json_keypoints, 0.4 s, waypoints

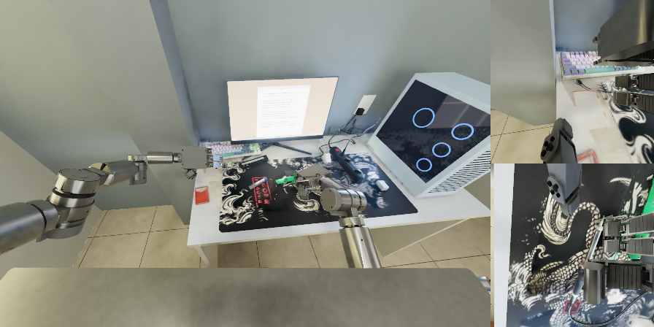R 504 -291 28, -25 -11 -96, -94 27 22, 58, tips -60 -58 142, -74 -124 140, -50 -143 139, -6 -90 64. L 613 196 75, 38 22 -90, 57 -82 4, 94, tips -60 62 142, -80 167 130, -58 193 128, -11 105 32. Base. Camera 57 -1 686, 69 -1 -72, 0 -100 1
{"right": {"points": [534.7, -278.8, 143.2, 540.8, -302.0, 19.3, 467.6, -281.0, 36.4], "thumb": [-60.3, -57.9, 142.3], "index": [-73.6, -123.7, 140.3], "middle": [-50.1, -143.0, 138.8], "ring": [-5.6, -90.0, 64.0]}, "left": {"points": [567.4, 169.8, 183.0, 645.1, 149.6, 77.2, 580.5, 243.3, 73.1], "thumb": [-60.3, 62.4, 141.7], "index": [-79.8, 166.7, 130.3], "middle": [-58.2, 193.0, 128.3], "ring": [-10.9, 104.6, 32.5]}, "base": [0.0, 0.0, 0.000]}

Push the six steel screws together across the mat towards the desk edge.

{"right": {"points": [533.3, -274.7, 142.3, 541.0, -298.6, 18.1, 464.6, -278.1, 35.9], "thumb": [-60.1, -57.9, 142.2], "middle": [-50.3, -143.3, 138.9], "ring": [-5.6, -89.9, 63.8]}, "left": {"points": [567.3, 169.8, 182.9, 645.6, 149.0, 77.3, 580.0, 244.0, 73.0], "thumb": [-60.2, 63.2, 141.3], "middle": [-58.0, 192.8, 128.4], "ring": [-11.0, 104.6, 32.3]}}
